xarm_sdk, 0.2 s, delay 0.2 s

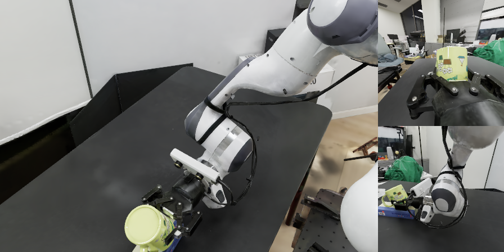R 447 69 102, 11 99 -7, 99 -11 0, 85. Camera 147 381 751, 42 -66 -63, -85 -53 0
arm.set_servo_cartesian([446.8, 69.0, 102.3, -176.5, -86.2, 80.2])
arm.set_gripper_position(826)

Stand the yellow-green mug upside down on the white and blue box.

arm.set_servo_cartesian([448.5, 56.5, 78.6, -178.3, -84.9, 82.5])
arm.set_gripper_position(435)
